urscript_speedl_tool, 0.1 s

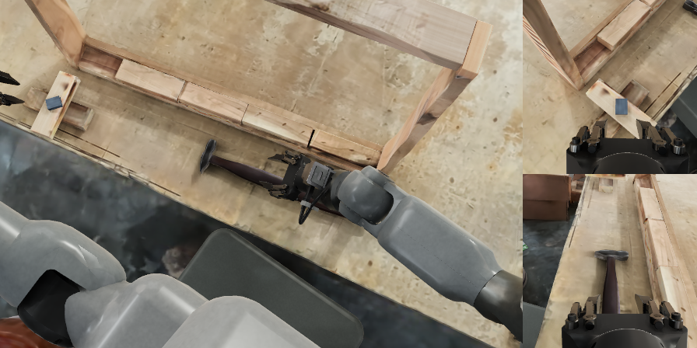R 13 1205 314, -56 76 33, 35 -14 92, 53. L -520 1163 476, 40 91 13, 32 -1 -95, 44. Camera 1310, 0 97 25, 100 0 0

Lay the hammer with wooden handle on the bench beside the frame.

halt
